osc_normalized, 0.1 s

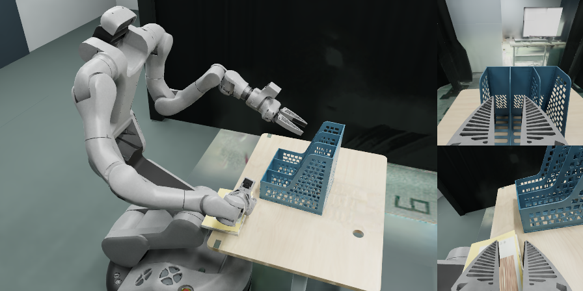R 307 18 64, -7 83 -56, 97 -7 -23, 51. L 450 260 270, 91 -5 -42, -6 -100 -1, 56. Base. Camera 612 -1161 1136, -28 78 -56, 94 34 0

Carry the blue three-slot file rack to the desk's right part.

[0.042, 0.054, 0.083, -0.046, -0.086, 0.002, 0.14, 0.000, 0.000, 0.000, 0.000, 0.000, 0.000, 0.07, 0.000, 0.000, 0.000]
